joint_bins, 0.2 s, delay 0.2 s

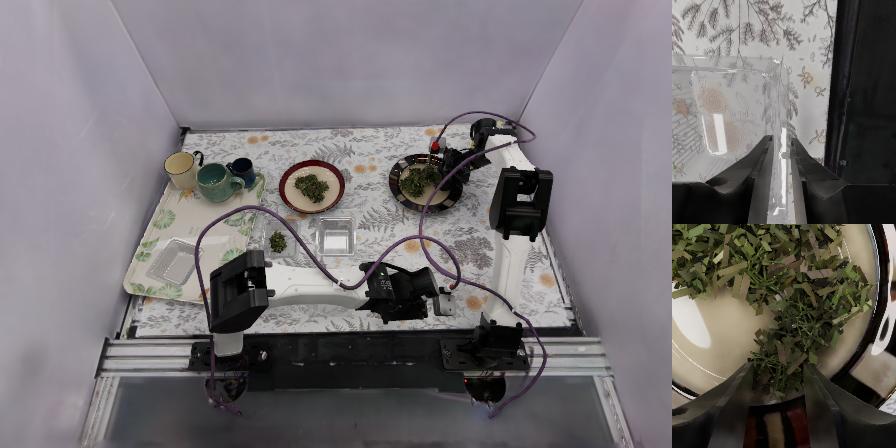R joints -6 139 115 -55 -37 -72, 507 -282 29, 22 58 -79, 94 -35 1, 34. L joints -80 106 78 -36 -4 13, 94 -97 77, 15 -41 -90, -99 0 -16, 11. Camera -183 28 944, 51 2 -86, 0 -100 -2

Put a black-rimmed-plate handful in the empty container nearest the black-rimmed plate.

128 115 125 130 127 128 94 128 127 128 128 129 128 98
